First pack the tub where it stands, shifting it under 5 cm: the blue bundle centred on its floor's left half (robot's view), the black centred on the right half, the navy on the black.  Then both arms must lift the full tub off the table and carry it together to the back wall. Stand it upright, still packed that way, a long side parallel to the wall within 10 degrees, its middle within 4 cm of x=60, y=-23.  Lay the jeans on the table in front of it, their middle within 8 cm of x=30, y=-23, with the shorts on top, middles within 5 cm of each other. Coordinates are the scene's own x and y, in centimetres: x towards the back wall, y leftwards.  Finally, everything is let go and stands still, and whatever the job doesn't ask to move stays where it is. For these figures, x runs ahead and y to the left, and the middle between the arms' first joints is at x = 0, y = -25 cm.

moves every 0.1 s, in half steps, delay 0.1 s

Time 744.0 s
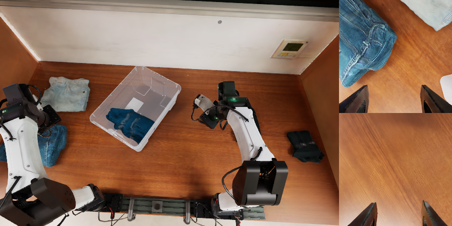C563 R546684342472593523560499580040 L391669326470591530573501568051

R555494487502502502500
R563496486500504502500
R579496488500508502500
R558494493
R556496497502502502500
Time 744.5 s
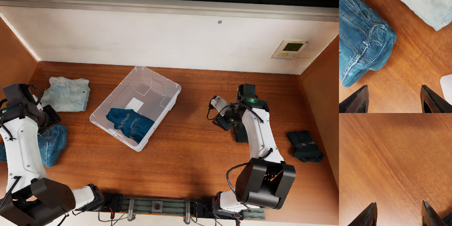C563 R559684340473594523566500576040 L391669326470591530573501568051

R564496498502504504500
R585498502502508502500
R561496505
R559494505504502502500
R567494504502504502500
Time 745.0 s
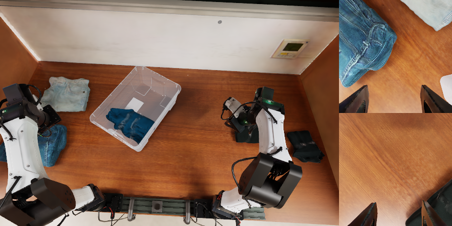C563 R572685339475594524570501571040 L391669326470591530573501568051

R585496504502508502500
R561496505
R561496503502504502500
R569494504502504502500
R587496504502508502500
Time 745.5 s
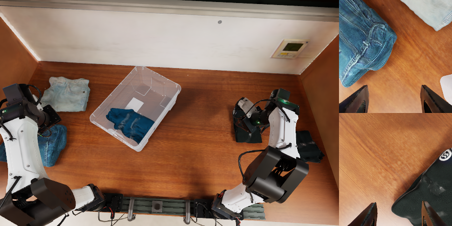C563 R587686339476594524575502566040 L391669326470591530573501568051

R563498503504506502500
R559498501504504502500
R557494503502504502500
R563496503502506502500
R557498501
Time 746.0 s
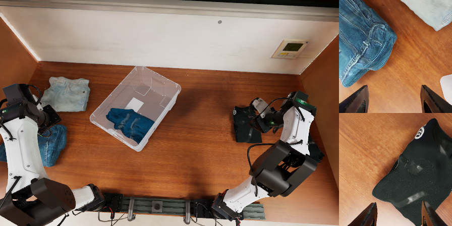C563 R601686339478594526580502560040 L391669326470591530573501568051

R544498501502502500500
R537496504502502500500
R531498502
R530498500502502502500
R528498499
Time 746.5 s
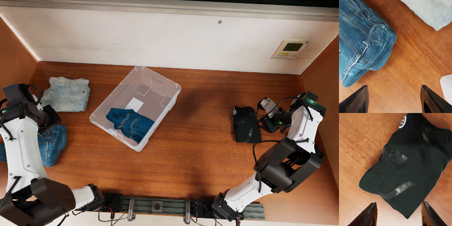C563 R607686339479594526581502558040 L391669326470591530573501568051

R526498499502502502500
R524498501
R524498501502502500500
R520498502
R514496500
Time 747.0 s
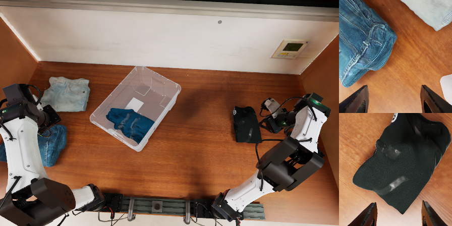C563 R611687339479594526582502557040 L391669326470591530573501568051

R512496501
R510498499
R510498499
R510500499
R508500499
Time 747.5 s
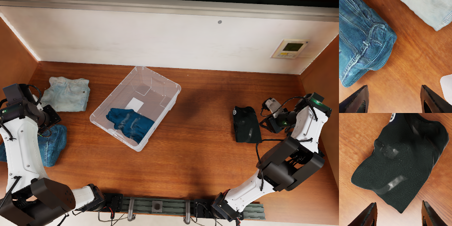C563 R612686339480594526582502557040 L391669326470591530573501568051

R504498500
hold
hold
hold
hold
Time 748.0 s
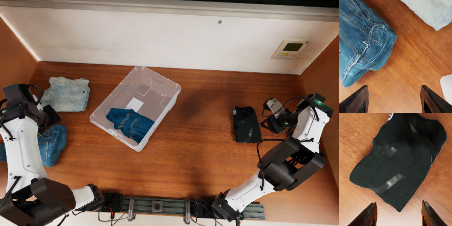C563 R612686338479594527582502557040 L391669326470591530573501568051

hold
R496530500492502497500
R494558501485502490500
R489586495474502487500
R480606488466504486500
R482606486466504484500
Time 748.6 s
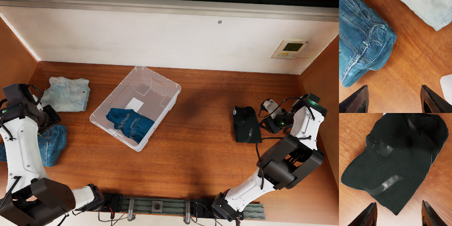C563 R612695340484596522582501557040 L391669326470591530573501568051

R490600481470506485500
R493594479476506489500
R498582482481506492500
R496570486485504496500
R495546489490502497500
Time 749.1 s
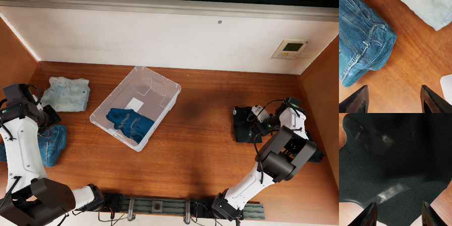C563 R612711340490599512583502556040 L391669326470591530573501568051

R490530487490502497500
R490522485490502497500
R490522485490502497500
R490522487492500497500
R488522487492500497500
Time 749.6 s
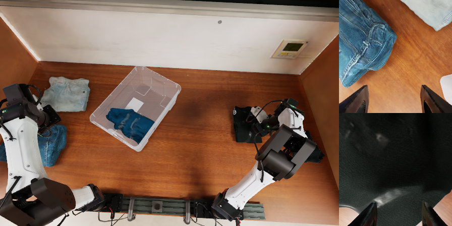C563 R612712340490599512583502556040 L391669326470591530573501568051

R490520485492500499460
R490516487492500501460
R490522485492500501483
R490522485492500501491
R490518485492500503491
